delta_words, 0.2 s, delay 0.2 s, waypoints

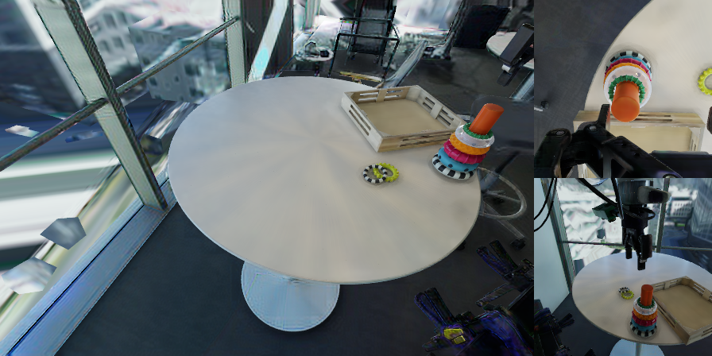R 506 229 490, 3 100 2, -98 3 -19, 88. Camera 502, 1 72 70, 100 -1 0

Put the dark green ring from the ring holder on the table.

R right 20 down 19 away 33 ccw 1 tipleft 1
